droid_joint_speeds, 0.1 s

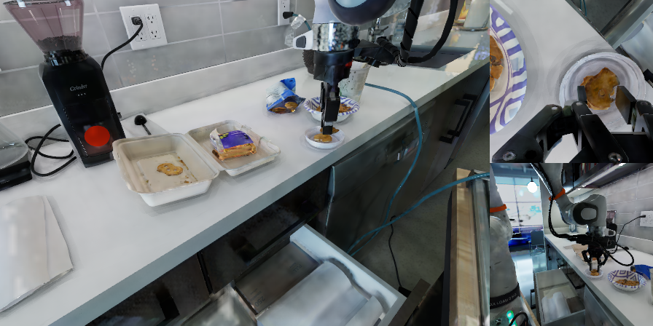R joints -19 -7 10 -152 3 144 -38, 405 -63 39, -3 1 -100, -44 90 2, 32. Camera 239 466 301, 52 -65 -56, -81 -58 -8

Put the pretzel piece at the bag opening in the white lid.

[0.00, 0.00, 0.00, -0.03, 0.02, 0.03, -0.01, 1.00]
